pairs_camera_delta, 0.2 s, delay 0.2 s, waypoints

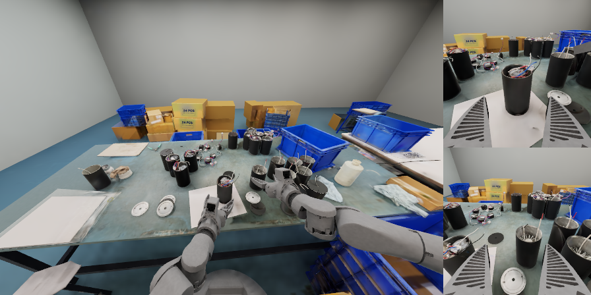R 223 161 682, -14 -9 99, 99 -9 13, 111. L -5 267 662, 20 -13 97, 98 11 -18, 120. Base. Camera 733, -1 -84 -55

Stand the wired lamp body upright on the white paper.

done
